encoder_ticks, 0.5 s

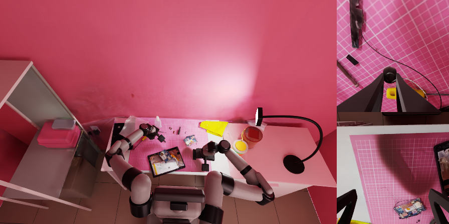R joints -4 72 -6 -143 -24 -50 -92, 310 -174 139, 2 2 -100, 1 100 2, 89. L joints -52 38 -64 -78 -27 -2 -66, 500 177 45, 4 2 -100, -82 57 -2, 15. Camera -114 31 1275, 57 2 -82, 4 -100 0
2005,2867,1982,426,1774,1481,999,89,1451,2478,1315,1156,1737,2024,1296,15

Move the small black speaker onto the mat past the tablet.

2005,2867,1982,426,1774,1481,999,89,1466,2467,1329,1183,1758,2047,1290,10
